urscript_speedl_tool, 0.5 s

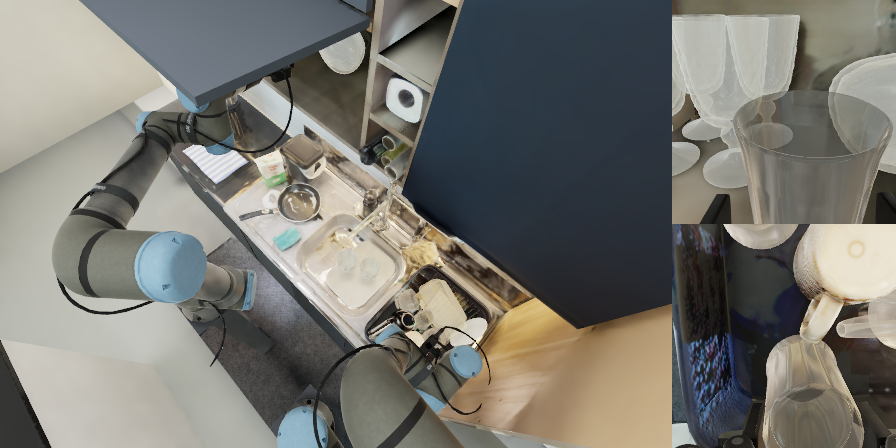R 320 1159 69, -1 100 0, 75 0 67, 56. L -155 566 827, 53 26 81, 84 0 -54, 87. Camera 1300, 0 88 47, 100 0 0

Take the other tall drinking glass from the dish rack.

speedl(in_tool([-0.002, -0.015, -0.020, 0.00, 0.00, 0.00]), a=5) # right
rq_move(210) # right
speedl(in_tool([-0.005, 0.001, -0.015, 0.00, 0.00, 0.00]), a=5) # left
rq_move(0) # left
